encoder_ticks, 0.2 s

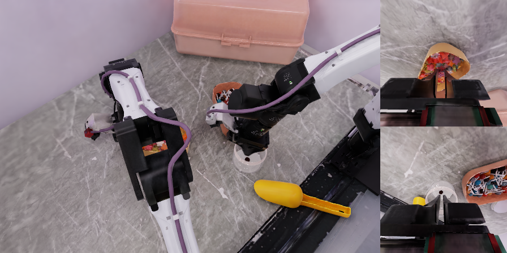R joints 53 93 58 -34 4 12, 199 -46 53, 28 25 -93, 66 -75 -1, 10. L joints -22 135 116 -70 -6 -89, 421 114 35, 5 9 -99, 92 -39 2, 17. Camera -4 345 742, 42 -40 -81, -68 -73 0
2653,3109,2712,1660,2098,2179,10,1798,3585,3368,1247,1982,1033,17

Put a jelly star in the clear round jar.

2653,3093,2752,1602,2098,2179,9,1798,3582,3396,1213,1981,1036,2
